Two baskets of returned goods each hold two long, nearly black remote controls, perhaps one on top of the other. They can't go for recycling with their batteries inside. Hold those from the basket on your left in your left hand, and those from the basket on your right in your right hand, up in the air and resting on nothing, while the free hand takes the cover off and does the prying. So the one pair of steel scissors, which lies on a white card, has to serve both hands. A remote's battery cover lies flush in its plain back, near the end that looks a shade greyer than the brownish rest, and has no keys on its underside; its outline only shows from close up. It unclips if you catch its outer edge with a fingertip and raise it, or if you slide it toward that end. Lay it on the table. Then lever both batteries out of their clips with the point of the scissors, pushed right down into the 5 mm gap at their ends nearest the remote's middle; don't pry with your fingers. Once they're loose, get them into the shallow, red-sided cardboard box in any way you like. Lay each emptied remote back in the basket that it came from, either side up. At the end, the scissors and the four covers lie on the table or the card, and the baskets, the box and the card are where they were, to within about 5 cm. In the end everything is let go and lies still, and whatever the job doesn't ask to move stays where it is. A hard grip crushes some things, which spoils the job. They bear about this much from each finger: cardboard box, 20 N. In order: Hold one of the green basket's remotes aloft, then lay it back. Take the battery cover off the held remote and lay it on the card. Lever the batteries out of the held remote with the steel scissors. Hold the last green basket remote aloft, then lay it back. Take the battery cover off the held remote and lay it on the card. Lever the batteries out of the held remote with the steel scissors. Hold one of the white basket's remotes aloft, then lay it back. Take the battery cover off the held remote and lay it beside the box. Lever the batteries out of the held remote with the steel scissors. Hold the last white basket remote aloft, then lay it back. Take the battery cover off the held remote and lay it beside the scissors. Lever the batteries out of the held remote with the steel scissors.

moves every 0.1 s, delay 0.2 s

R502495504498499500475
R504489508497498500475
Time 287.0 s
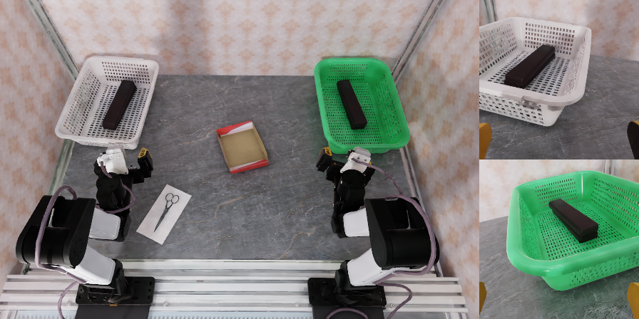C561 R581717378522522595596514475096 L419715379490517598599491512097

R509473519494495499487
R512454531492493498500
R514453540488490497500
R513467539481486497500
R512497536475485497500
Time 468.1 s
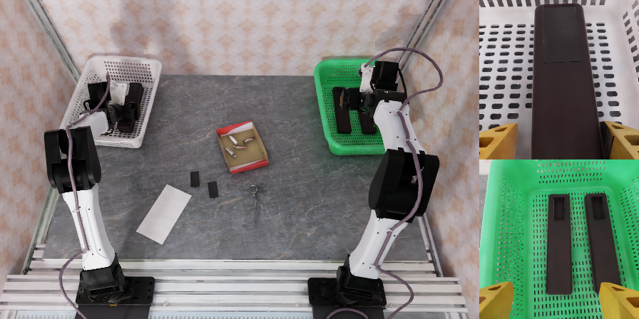C561 R592705418503575566600499496057 L406739435508570571599499489058

hold
hold
hold
L501501499499500499460
L501502498499500499460
L501502498498500499460
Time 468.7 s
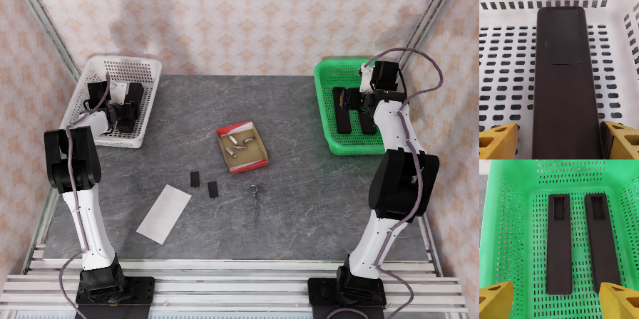C561 R592705418503575566600499496057 L405738436508569572599500490052

L501502498498500499460
L501494498499500499460
L501486498
L501472498
L501458499
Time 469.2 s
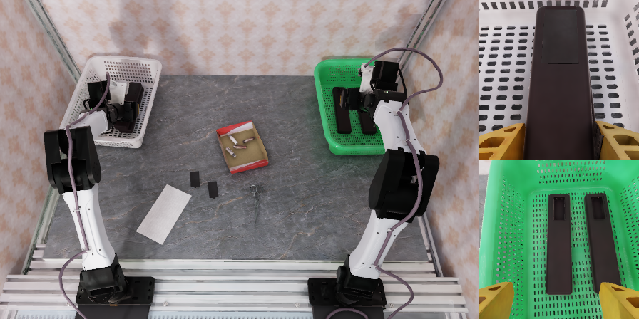C561 R592705418503575566600499496057 L405738436508570571599500490047

L501447500
L501444499
L501448497
L501455494497500499490
L502472493496500499490
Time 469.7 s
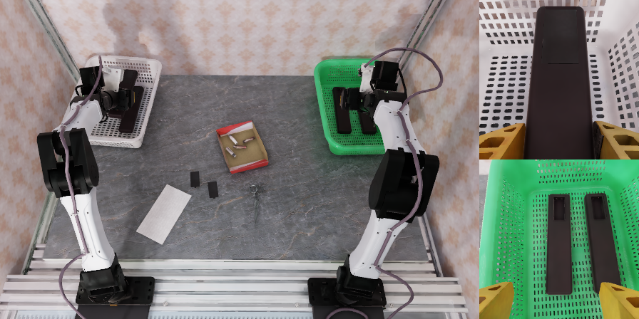C561 R592705418503575566600499496057 L405719437507568573599501490047

R496499498499500502535 L504473490495501498490
R493498497498500503535 L506471488495502498490
R490497495498500504519 L508465489496502498490
R478494490495500509500 L518464485496505496490
R467490485492500514500 L528467479495508495490
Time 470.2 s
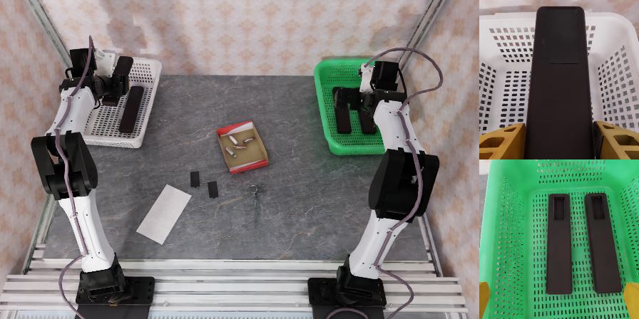C561 R592705418503576565600500495091 L405705437507569572599500490047

R467487485493499514500 L527478478495508494490
R462482485493499515500 L537488476495511493490
R461482483493499516500 L546496474495514492490
R459480481492499517500 L553501471494516491490
R457481480492499518500 L556507468493517490490
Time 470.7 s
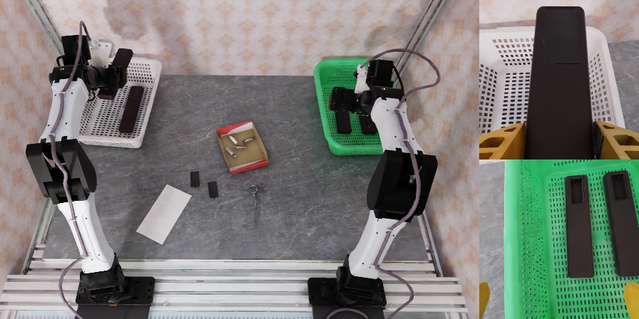C561 R585706414495581559599511494091 L410695432512570570599498486047

R457481480492499518500 L555510468492518490490
R458482479492500518500 L554511467492518490490
R466482482494500515500 L543511473494515492490
R466482482495500515500 L544511472494515492490
R465482482495500515500 L546510470494515492490
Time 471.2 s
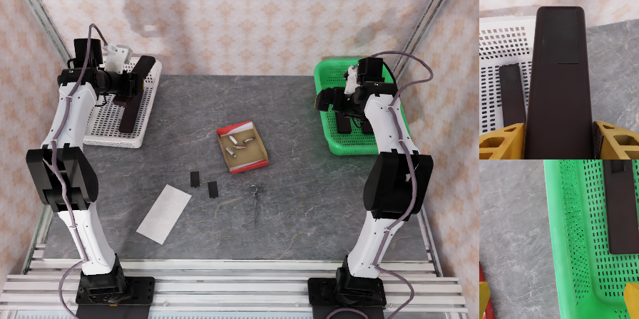C561 R572706409481585550596527491091 L426694423528572564595489471047

R460482480494499516500 L550510468494517491490
R465485481495499514500 L543509472494515492490
R465488479493499515500 L543511471494515491490
R465491478492499516500 L544515470494515491490
R461493475490499517500 L548518466493516490490
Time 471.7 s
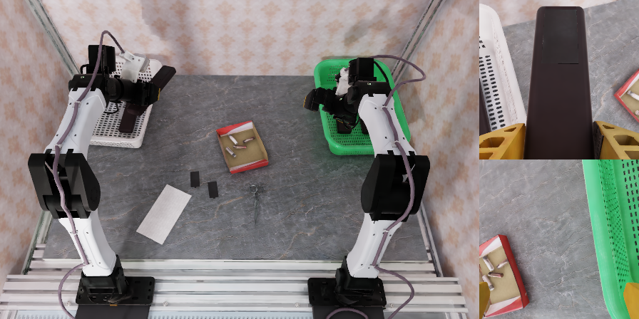C561 R562704406469584545591540488091 L439694415540572557590482460047

R466494477491499514500 L542513473495514491490
R465494476491499515500 L542512475496514491490
R465494475491499516500 L542513475497515491490
R462494474491499517500 L546517472497516490490
R467492479493499514500 L540514477498514491490
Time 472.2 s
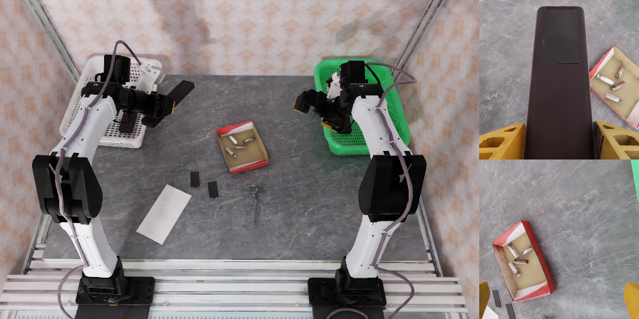C561 R551705401456582537584552483091 L452700405551573545582472450047

R466491481494499515500 L540514477498514491490
R465491483495499516500 L540513477499514490490
R461493481494499517500 L544516473498515489490
R466491485496499515500 L539514476498514490490
R466492486496499515500 L540514476498514490490
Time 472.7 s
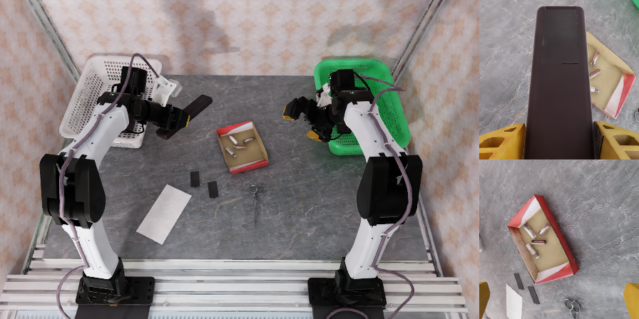C561 R542708395446579530576561477091 L464706398560572536575466443047

R465492486496499516500 L541514476498514490490
R462494484495499518500 L544519471496515489490
R467492486496499515500 L538517474496513490490
R467491488497499515500 L538518474495513490490
R467491490497499515500 L539521473494513490490
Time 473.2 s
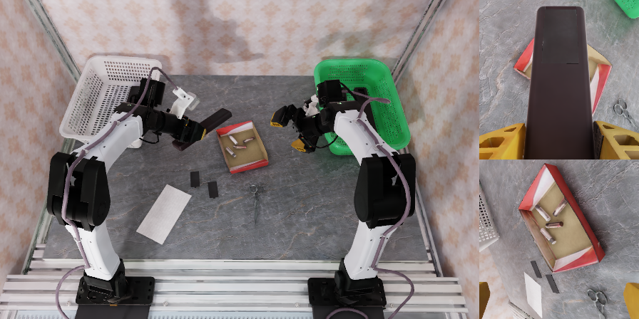C561 R531713389435572522566569470091 L478711390569568525563461433047

R464493489496499516500 L542526470493514489490
R460495490496499515500 L540529470492513490490
R460496493497499514500 L533529473491512491490
R468495496498499511500 L523526481491508493490
R472496500499499508500 L514522485492506494490
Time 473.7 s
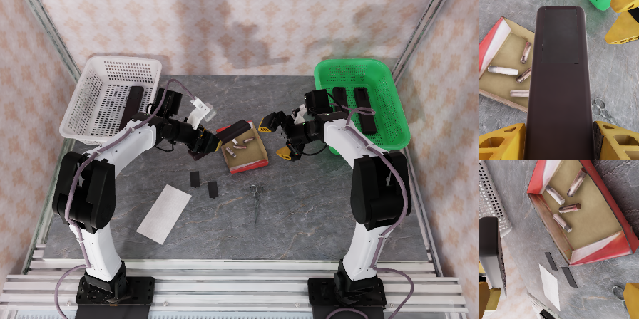C561 R521715386427565520557574466091 L488713384576563518553458426047

R475500503499499506500 L510521486492505495490
R477503502498498505500 L508520486492505496490
R478507502497498504500 L508521486491504496490
R481507502497498503500 L507521486491504497490
R482503503498499503500 L507521486491504497490
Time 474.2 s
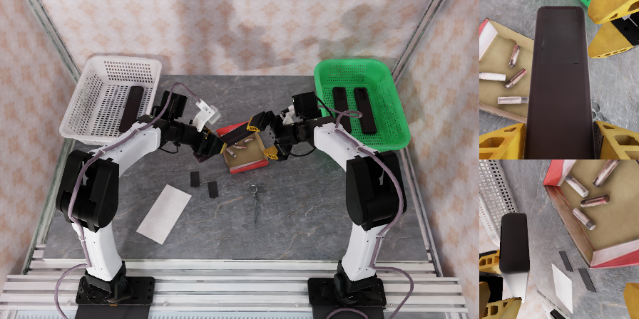C561 R513715387423561520553578466091 L491714383577561516550456425047

R483501504500499503500 L506519487492504497490
R484499506 L505512490494503498490
R485501506 L504502494498502498490
R485502506 L503497498
R487501506500499501460 L501497500
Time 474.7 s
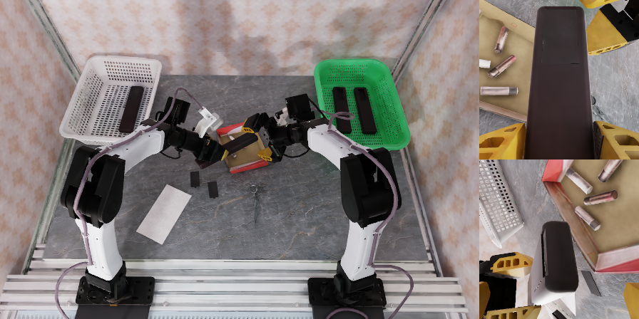C561 R509717387422560519551578465091 L493720379579560508546449427047

R490499506500499501460
R492497506501499501471
R493497505501499501492
R494498504
R494498504
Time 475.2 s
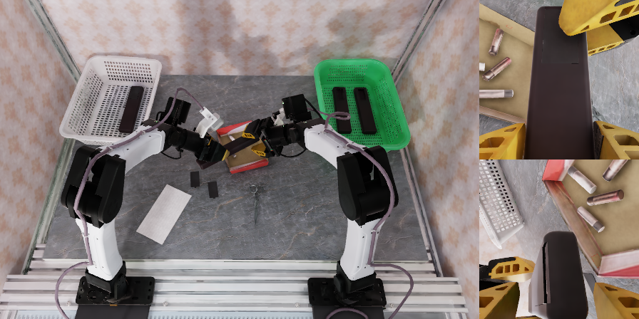C561 R507718388422560519551578464047 L493720379580560508545449427047

R494499503
R496499501
R497500500
hold
hold
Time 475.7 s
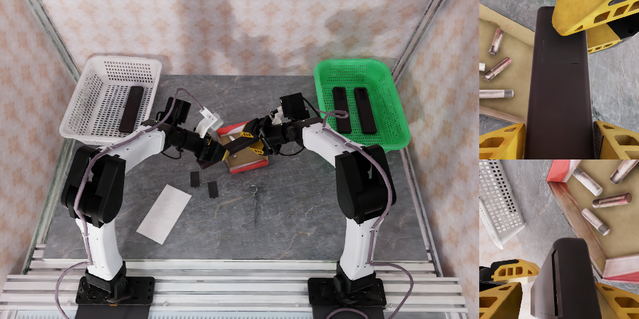C561 R506718389422559519551579465045 L493720379580560508545449427047

hold
R499501499498501500500
R499502498497502499500
R499505496494504497500
R500509495493505496500
R505515492491506493500
R511522489489506491500
R517531484486506488500
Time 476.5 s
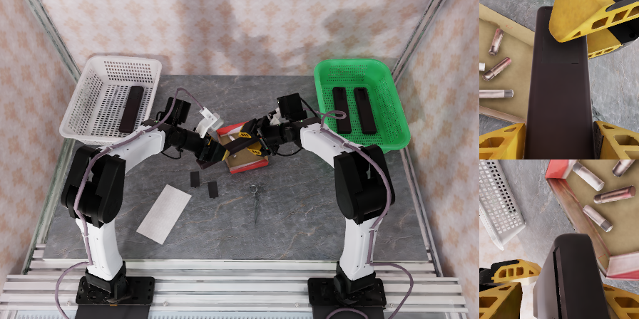C561 R504718388422560518551577462045 L493720379580560508545449427047

R521539479483505487500
R524545475481505486500
R527551472480505485500
R531550475481506484500 L500496502
R534549479482507484500 L501494504
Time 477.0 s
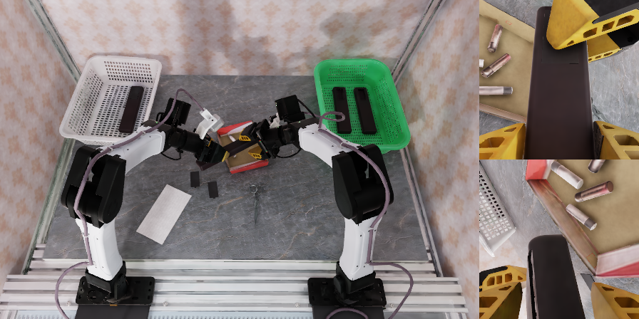C561 R505722386425565516553572456045 L493721378579560507546448428047

R538547483484508483500 L502493504502501498490
R542546487486509483500 L502492504503501497490
R544544489486509483500 L502492505503501497490
R546544492487510483500 L502492505503501497490
R546542492488509484500 L502492505503501497490
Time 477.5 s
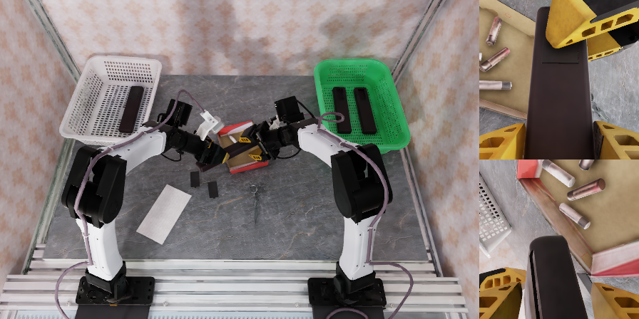C561 R505723386426565515553571454045 L493722377578562507547448428047

R543540491489508485500 L502492505503501498490
R535534490491505487500 L501493505503500498490
R529529489492504489500 L501494505503500498490
R523523490493502492500 L501494505
R521518493495502494500 L500495504
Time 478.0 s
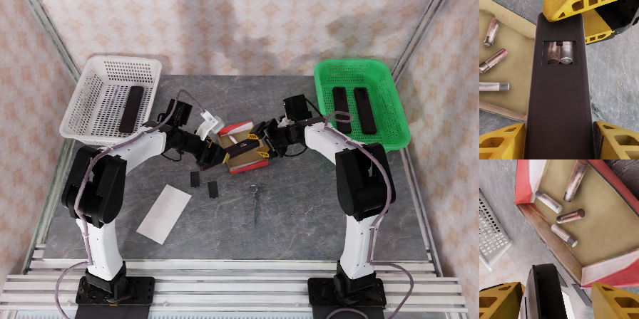C561 R512724390429568520553570452045 L493721377579561506546448428047

R519512496497502495500 L500495504
R517508499498501497500 L500496504
R512501499500500499500 L500496503
R508496499502499500500 L500497502
R505494499503498501500
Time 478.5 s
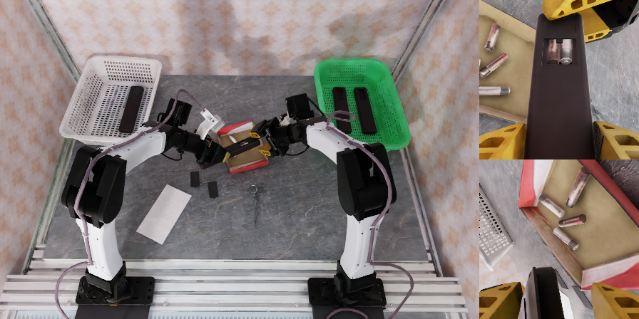C561 R513723391429567522553571454045 L494720378580560507545448427047

R502490499504498502500
R501488500505497503519 L500501497
R501486501506497504519 L500502496
R503487503507496503511 L500505495497500502490
R506488505509496501500 L499510493495500503490
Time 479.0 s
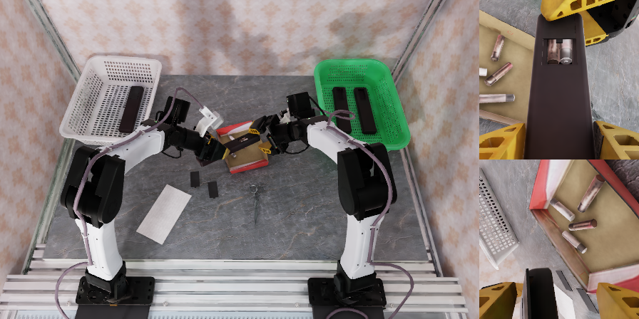C561 R512722393427564524551574457058 L494718380581558510545450425047

R509489506509497500500 L499512492495500503490
R509490506509497500500 L499513492495500503490
R509490506509498499500 L498513493495500503490
R509490507509498499500 L497512494495500503490
R508491505508498499500 L497512494495500503490
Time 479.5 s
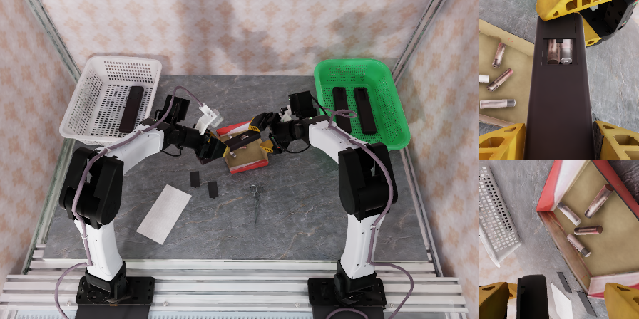C561 R513721395426562526552577463064 L494717381581557511544451425047

R508492504506499499500 L498511496496500502490
R507492503505499499500 L498509497497500502490
R507492502504499500500 L499508499
R506492502504500500500 L499507499
R506492502504500500500 L500507500
